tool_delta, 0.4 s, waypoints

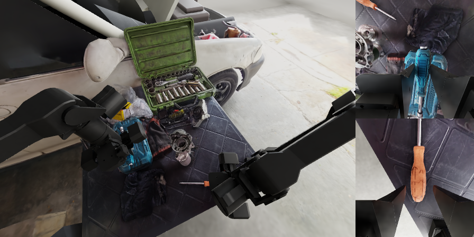R 174 528 60, -6 100 7, 2 -6 100, 47. L -166 420 134, 25 96 -9, -86 18 -47, 21. Camera 572, 0 83 55, 100 0 0

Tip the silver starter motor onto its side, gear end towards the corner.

R513511480500501502501 L500500500500500500490
